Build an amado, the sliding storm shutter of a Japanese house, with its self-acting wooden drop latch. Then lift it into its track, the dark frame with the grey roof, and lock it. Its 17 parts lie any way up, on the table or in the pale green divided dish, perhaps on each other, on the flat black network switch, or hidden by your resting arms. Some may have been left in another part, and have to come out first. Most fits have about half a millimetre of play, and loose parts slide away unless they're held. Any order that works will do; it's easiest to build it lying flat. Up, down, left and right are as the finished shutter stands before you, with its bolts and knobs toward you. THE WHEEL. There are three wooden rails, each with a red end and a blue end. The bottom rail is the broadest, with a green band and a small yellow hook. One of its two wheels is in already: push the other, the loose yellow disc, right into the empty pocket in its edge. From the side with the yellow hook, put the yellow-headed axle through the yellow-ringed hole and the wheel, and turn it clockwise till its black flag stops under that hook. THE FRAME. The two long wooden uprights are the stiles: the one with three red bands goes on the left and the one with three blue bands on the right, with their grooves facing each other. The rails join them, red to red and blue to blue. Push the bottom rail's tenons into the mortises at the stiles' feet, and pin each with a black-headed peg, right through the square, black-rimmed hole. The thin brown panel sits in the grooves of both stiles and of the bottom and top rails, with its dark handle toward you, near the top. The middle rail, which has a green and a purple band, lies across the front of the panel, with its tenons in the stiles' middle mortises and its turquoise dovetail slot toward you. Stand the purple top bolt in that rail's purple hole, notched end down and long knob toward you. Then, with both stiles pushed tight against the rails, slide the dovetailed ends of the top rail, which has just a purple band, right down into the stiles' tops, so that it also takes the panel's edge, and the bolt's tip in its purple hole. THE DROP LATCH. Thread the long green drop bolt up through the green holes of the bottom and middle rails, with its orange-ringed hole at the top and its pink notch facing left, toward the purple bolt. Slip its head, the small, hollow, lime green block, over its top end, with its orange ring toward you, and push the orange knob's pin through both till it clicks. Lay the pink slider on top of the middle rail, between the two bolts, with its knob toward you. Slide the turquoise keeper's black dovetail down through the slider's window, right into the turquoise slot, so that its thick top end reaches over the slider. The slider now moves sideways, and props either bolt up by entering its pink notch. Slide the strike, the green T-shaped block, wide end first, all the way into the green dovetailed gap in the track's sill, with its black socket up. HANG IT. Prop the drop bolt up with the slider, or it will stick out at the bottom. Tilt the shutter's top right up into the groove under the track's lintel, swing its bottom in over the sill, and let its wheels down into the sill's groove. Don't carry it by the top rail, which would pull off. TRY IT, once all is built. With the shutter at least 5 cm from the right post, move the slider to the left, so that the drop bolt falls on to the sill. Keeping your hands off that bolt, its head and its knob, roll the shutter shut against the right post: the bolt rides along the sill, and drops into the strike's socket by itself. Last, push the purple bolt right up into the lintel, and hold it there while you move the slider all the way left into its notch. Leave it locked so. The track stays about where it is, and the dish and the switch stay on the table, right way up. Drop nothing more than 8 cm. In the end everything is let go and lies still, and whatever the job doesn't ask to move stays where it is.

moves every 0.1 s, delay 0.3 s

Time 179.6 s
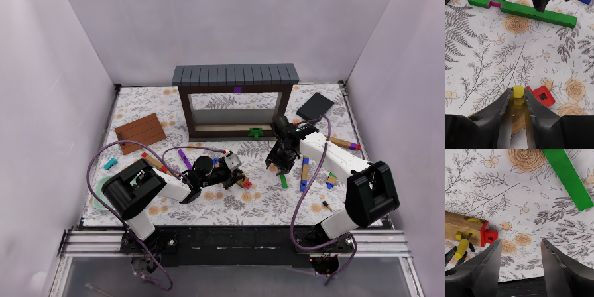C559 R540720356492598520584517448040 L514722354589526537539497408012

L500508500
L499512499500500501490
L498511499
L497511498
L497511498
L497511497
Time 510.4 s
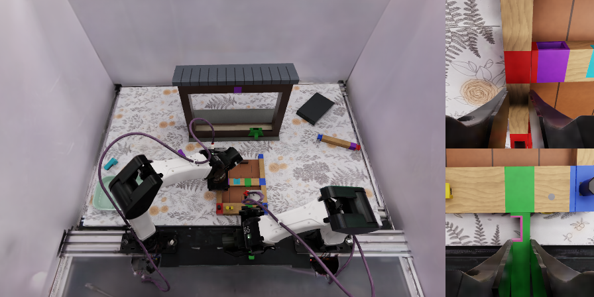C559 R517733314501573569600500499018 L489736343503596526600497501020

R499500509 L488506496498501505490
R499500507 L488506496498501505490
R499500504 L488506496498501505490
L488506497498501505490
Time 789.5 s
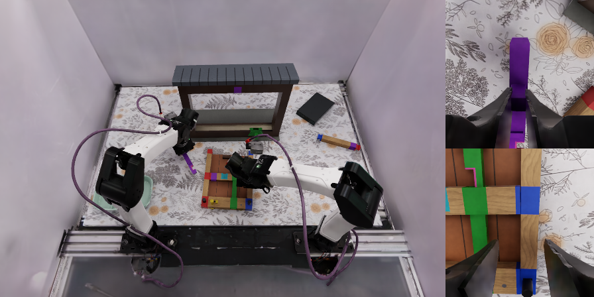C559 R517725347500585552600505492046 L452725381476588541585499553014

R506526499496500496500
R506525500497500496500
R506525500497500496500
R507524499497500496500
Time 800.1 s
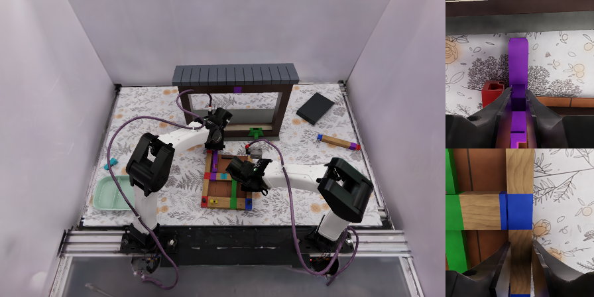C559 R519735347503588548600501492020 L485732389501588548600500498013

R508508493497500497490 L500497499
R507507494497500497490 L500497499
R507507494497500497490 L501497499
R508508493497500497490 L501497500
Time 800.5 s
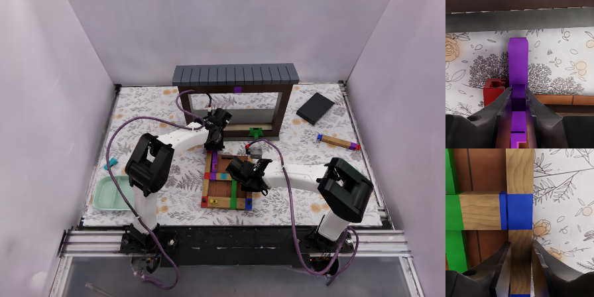C559 R519735347503588548600501492020 L485732389501588547600500498013

R508508493497500497490 L501497501
R508508493497500497490 L501497501
R508508493497500496490 L501497501
R508508493496500496490 L501498500
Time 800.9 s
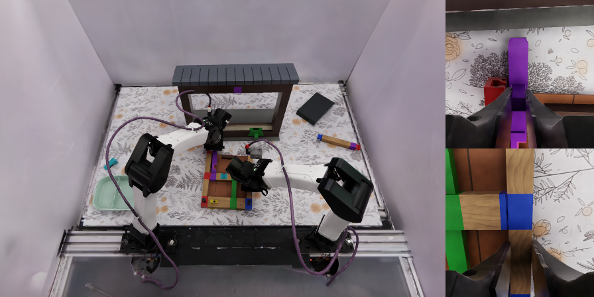C559 R519735347503588548600501492020 L484732389501588548600500498013

R508508493496500496490
R507508493497500497490
R507507494497500497490
R507507494497500497490
R507508493497500497490
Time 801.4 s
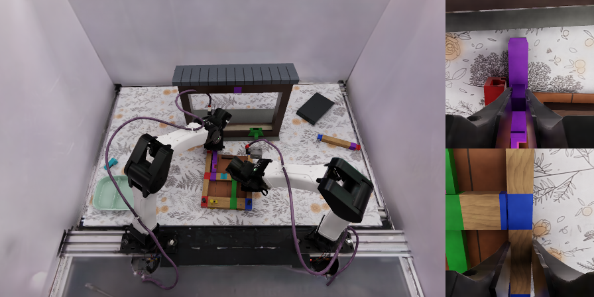C559 R519735347503588548600501492020 L485732389501588548600500498013

R507508493497500497490 L501501499
R507508493497500497490 L501501498500501499490
R508508493497500496490 L501501498
R508508493496500496490 L501501498
R508508493497500496490
R507508493497500497490
R507507494497500497490
R507508494497500497490
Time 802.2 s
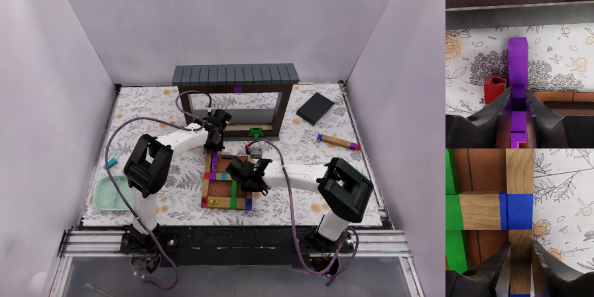C559 R519735347503588548600501492020 L484732388501587548600500497013

R507508493497500497490
R507508493497500497490
R508508493497500496490 L501500498
R508508493497500496490 L501500497
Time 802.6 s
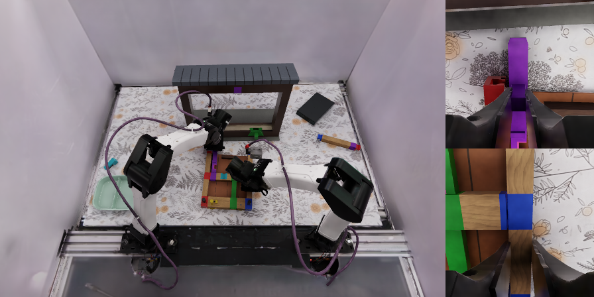C559 R519735347503588548600501492020 L485732388502587549600500497013

R508508493497500496490 L501500497
R508508493497500497490 L501500499
R507508493497500497490
R507508493497500497490
R508508493496500496490
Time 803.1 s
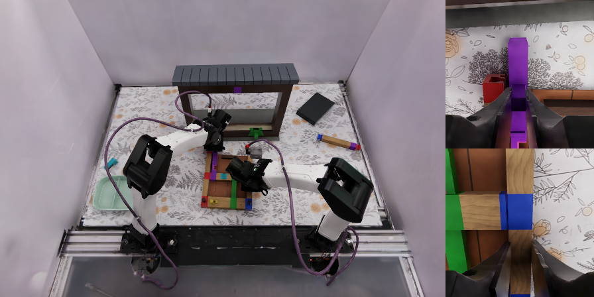C559 R519735347503588548600501492020 L485732388502587548600499497014

R508508493496500496490
R508508493497500496490
R507507494497500497490
R507507494497500497490 L500501499
R507507494497500497490 L500501498
R507508494497500497490 L500501498
R507508494497500497490
R507508494497500497490
R508508493497500497490
R508508493496500496490
R508508493496500496490
R508508493497500496490
R507507494497500497490
R507507494497500497490 L499500498
R507507494497500497490 L499500497
R507508494497500497490 L499500497
R507507494497500497490 L499500497
R507507494497500497490 L499500498
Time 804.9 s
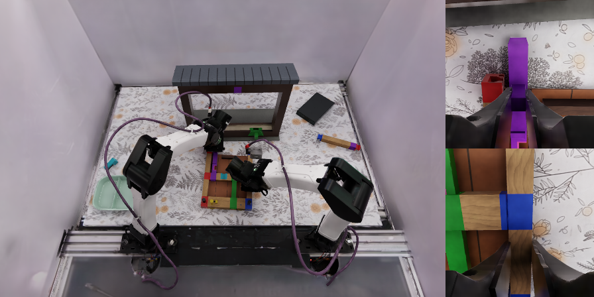C559 R519735347503588548600501492020 L485732387503587549600499496014

R508508493497500497490 L499501498
R508508493497500497490 L499501498
R508508493497500496490 L499501498
R508508493496500496490 L499501498
R508508493496500496490
R507508493497500497490
R507507494497500497490
R507507494497500497490 L500500498
R507508493497500497490 L500500497
R507508493497500497490 L500500496
R507507494497500497490 L500500495
R508508493497500496490 L501500496
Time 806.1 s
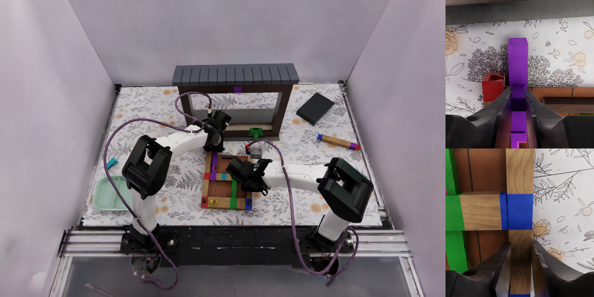C559 R519735347503588548600501492020 L485732387502587549600499496014

R508508493497500496490 L501500497
R508508493497500496490
R507508493497500497490
R507508494497500497490
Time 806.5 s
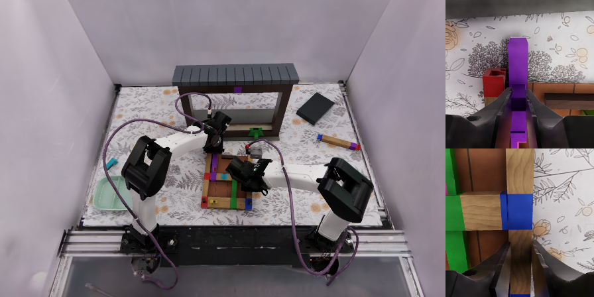C559 R519735347503588548600501492020 L484732385502588548600500497014

R507508494497500497490 L501499501
R508508493497500496490
R508508493497500496490
R508508493496500496490 L501499501
R507508493497500497490
R507508494497500497490 L501499501
R507507494497500497490 L501500501
R508508493497500496490
R508508493497500496490
R508508493497500497490
R507507494497500497490
R507508493497500497490
R508508493497500496490
R508508493497500496490
R508508493496500496490
R508508493497500497490
R507507494497500497490
R507507494497500497490
R508508493497500497490
R507508493497500497490
R507508493497500497490 L500499498
R508508493496500496490 L500500495
R508508493497500496490 L499500493499499500490
R508508493497500496490 L499500490
R507507494497500497490 L500500492
R507507494497500497490 L499500490
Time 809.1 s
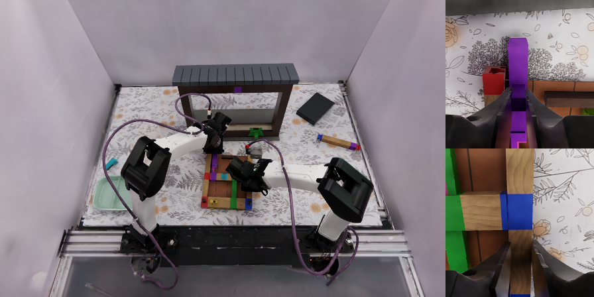C559 R519735347503588548600501492020 L484732385502587549600499497014

R507508494497500497490 L499500489
R507508494497500497490 L499501490
R507508493497500497490 L499500492
R508508493497500496490 L499500496
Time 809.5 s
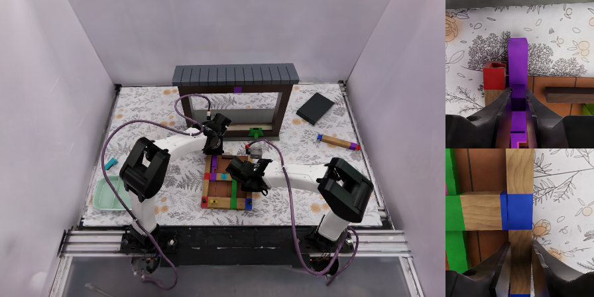C559 R519735347503588548600501492020 L484732383502588548600499498014

R508508493496500496490 L500500496
R508508493497500496490 L500500497
R507508493497500497490 L500500497
R507507494497500497490 L500500497
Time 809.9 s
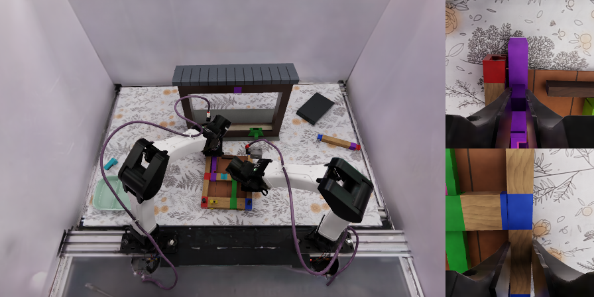C559 R519735347503588548600501492020 L484732382502588548600499498014

R507507494497500497490 L500500497
R508508493497500496490 L500500497
R507508493497500497490 L499500497
R507508493497500497490 L499500498
R507508493497500497490 L499500498
R508508493497500496490 L499500498
R508508493497500496490
R508508493497500496490
R508508493497500497490
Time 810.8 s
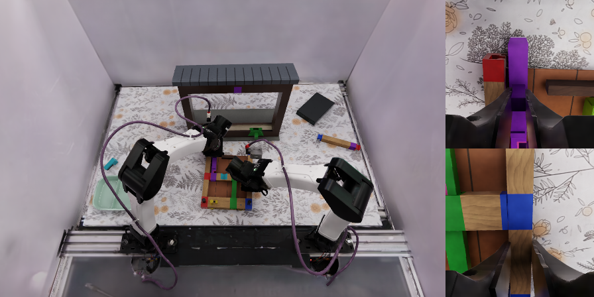C559 R519735347503588548600501492020 L484732381501588548600500498014

R507508493497500497490
R507508493497500497490
R508508493496500496490 L499500497
R508508493496500496490 L499500494
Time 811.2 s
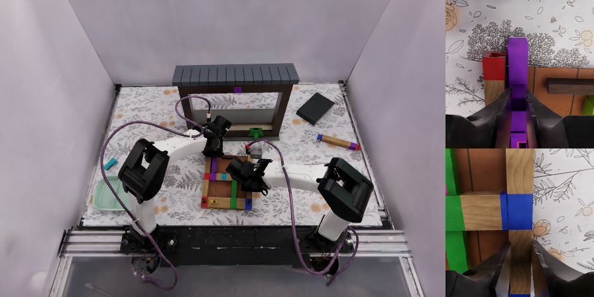C559 R519735347503588548600501492020 L484732381501588548600500498014

R508508493497500496490 L499500494
R507507494497500497490 L500501493
R507507494497500497490 L500501493
R507507494497500497490 L500502493
R507507494497500497490 L500501493
R507508494497500497490 L500501493
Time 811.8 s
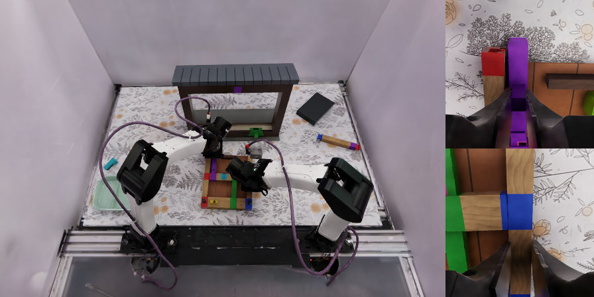C559 R519735347503588548600501492020 L484732379501588547600500498014

R507508494497500497490 L500501494
R507508493497500497490 L500501496
R508508493497500496490
R508508493497500496490
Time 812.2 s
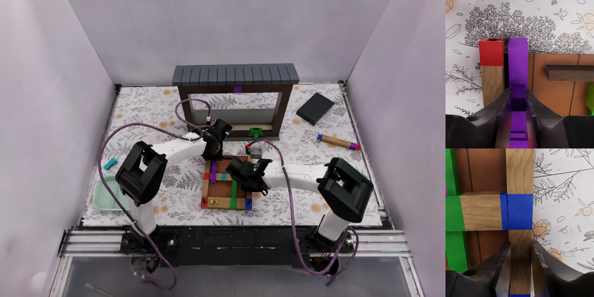C559 R519735347503588548600501492020 L484732376501588547600500497014

R508508493496500496490
R508508493497500497490
R507507494497500497490
R507507494497500497490
R507508493497500497490
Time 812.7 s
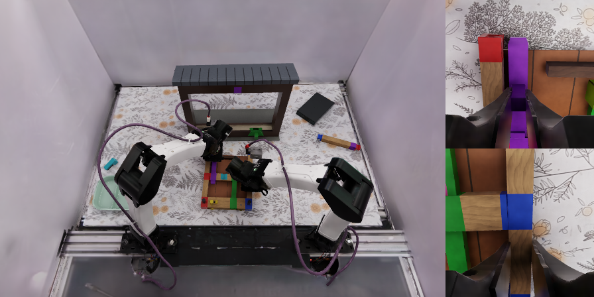C559 R519735347503588548600501492020 L484732376501588547600500497014

R507508493497500497490
R508508493497500497490
R508508493496500496490 L500501499
R508508493497500496490 L499501499
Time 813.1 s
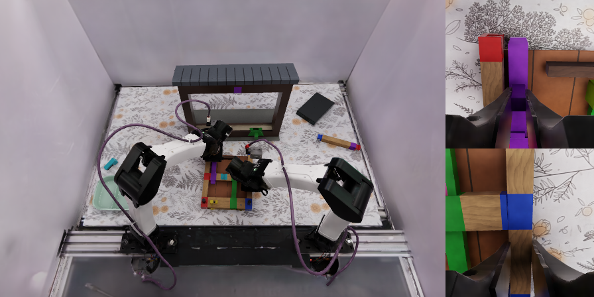C559 R519735347503588548600501492020 L484732376501588548600500497014

R508508493497500496490
R507507494497500497490
R507507494497500497490
R507508494497500497490
R507507493497500497490
R507508493497500497490
R508508493497500496490
R508508493497500497490
R508508493497500496490 L498502496498500501490
R508508493497500496490 L498503493497500502490
R508508493497500496490 L497504491496500502490
R507507493497500497490 L496506489494501502490
R507508494497500497490 L496507486493501503490
R507508494497500497490 L495508484492502503490
R507508493497500497490 L496508484492502503490
R508508493497500496490 L496508485493502502490
R508508493497500496490 L496507485493502502490
R508508493497500496490 L496508485493502502490
R508508493497500497490 L496508485493502502490
R507507494497500497490 L496508485493502503490
R507508493497500497490 L496507485493502503490
R508508493497501497490 L496507486493502503490
R508508494497501497490 L496507487493502502490
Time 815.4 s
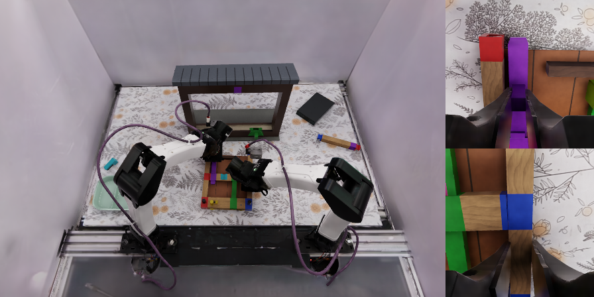C559 R519735347503588548600501493020 L484732376501588548600500498014

R507508494497501497490 L497506488494502502490
R507508494497502497490 L497506489494502502490
R507508494497502497490 L497506489494502502490
R507508494497502497490 L497506489494502503490
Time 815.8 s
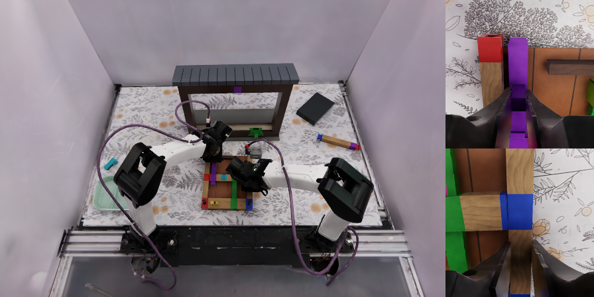C559 R519735347503588548600500494020 L484732375501588547600500498014

R507507494497502497490 L496507485493502503490
R507507494497502497490 L495508482492502503490
R507507495497502498490 L494509479491502504490
R506507495498502498490 L494510477490502504490
R506507495498502498490 L493510475489502504490
R507507495498503498490 L492511473489503504490
R507508495498503497490 L492511472488503505490
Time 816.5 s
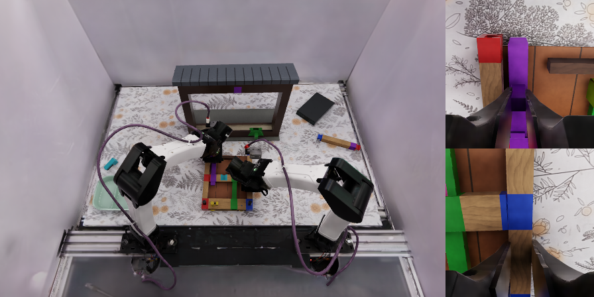C559 R519735347503588547600500495020 L483732375501589546600500499014

R507508495498503497490 L492512472489503505490
R507507496498503497490 L493511474489503505490
R507507496498503497490 L493511474489503504490
R507508496498503497490 L493511475489503505490
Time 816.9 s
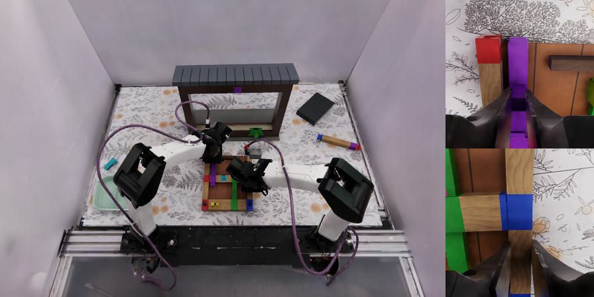C559 R519735347502588547600500495020 L483733374501589546600500499014

R507507497498503498490 L493511475489503504490
R507507497498503498490 L493511475489503505490
R507507496498503497490 L493511475489503505490
R507507496498503497490 L493511475489503505490
R507507497498503497490 L494509480491502504490
R507507497498503498490 L495506485493502503490
R507507497499503498490 L496504490495501502490
R507507497499503498490 L497501495498500501490
R507507497498503497490 L498499500500499500490
R507507497498503497490 L499497505502499500490
R507507497498503497490 L499497504502499500514
R507507497498503498490 L500497504502499500509
R507507497498503498490 L499497504502499500509
R507507497498503498490 L500494512505498499500
R507507497498503498490 L501490520508497498500
R507507497499503498490 L501490523509497498500
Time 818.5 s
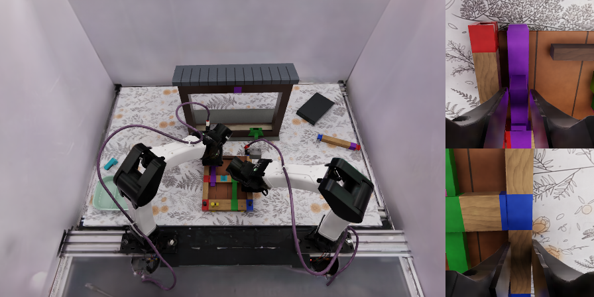C559 R519735347502588547600500495020 L483734370500591541600501498023

R507507497499503498490 L502484521510497498500
R507507497498503498490 L502478519509498498500
R507507497498503497490 L502467515509498498500
R507507496498503497490 L502458510508498498500
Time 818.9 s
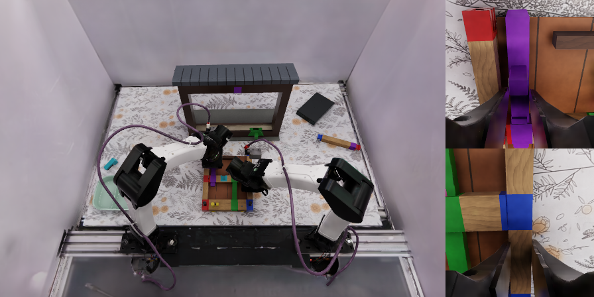C559 R519735347502588547600500495020 L483734368500592539600501497023

R507507497499503498490 L502464509506498499500
R506507497499503498490 L501474508505498500500
R506507497499503498490 L500487508503498501500
R506507497499503498490 L499495507
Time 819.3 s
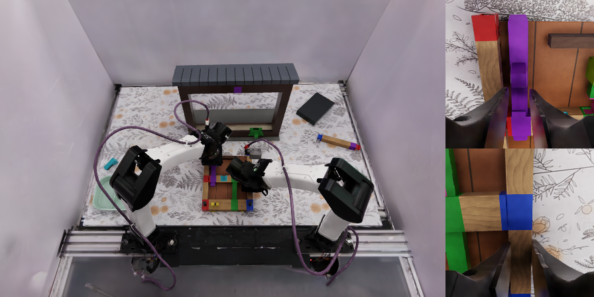C559 R519735347502588547600500495020 L483728370502590543600499498023

R506507497499503498490 L501495508503499501500
R506507497499503498490 L502494510504499500500
R506507497499503498490 L502495509504499500500
R506507497499503498490 L502497507
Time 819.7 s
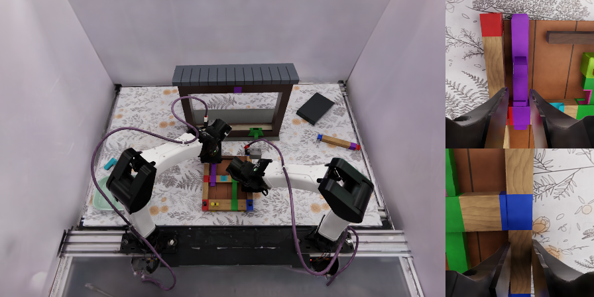C559 R519735347502588547600500495020 L483725369501590543600499499023

R506507497499503498490 L502499505
R506507497499503498490 L502500504
R506507497499503498490 L502501502
R506507497499503498490 L502502502
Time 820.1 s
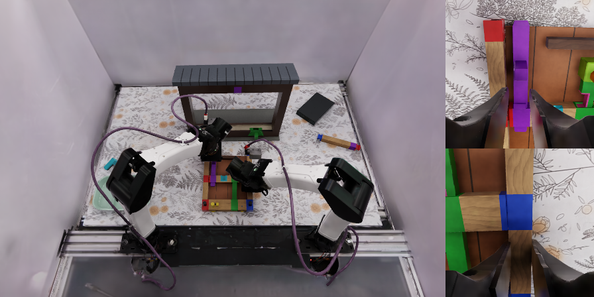C559 R519735347502588547600500495020 L482723371500589546600500500023

R506507497499503498490 L502502501
R506507497499503498490 L501502501
R506507497499503498490 L501502500
R506507497499503498490
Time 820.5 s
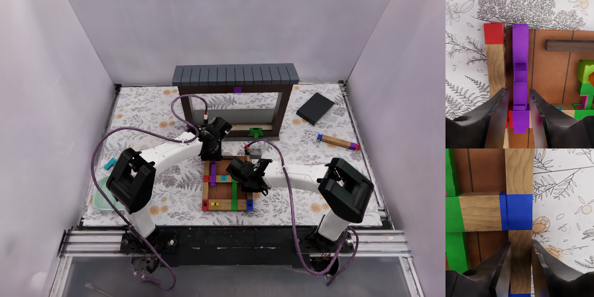C559 R519735347502588547600500495020 L483723372500588547600500500023

R507507497499503498490
R507507497499503498490
R506507497499503498490
R507507497498503498490 L490497483495501500500
R507507497498503498490 L480494468491501501500
R507507497499503498490 L471492452487501502500
R506507497499503498490 L464490439483501502500
R506507497499503498490 L465494431477501503518
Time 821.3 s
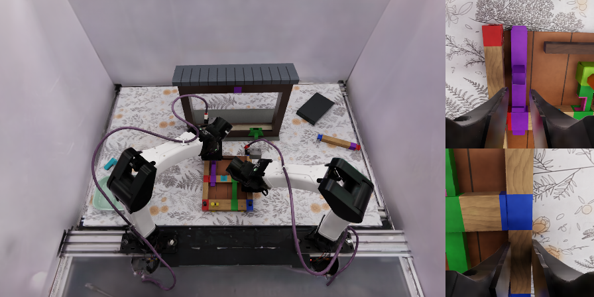C559 R519735347502588547600500495020 L483723372500589546600499500023

R507507497499503498490 L467500426472501504518
R507507497499503498490 L485517433464499506519
R506507497499503498490 L502530439458497508506
R507507497498503498490 L507526455465497507500
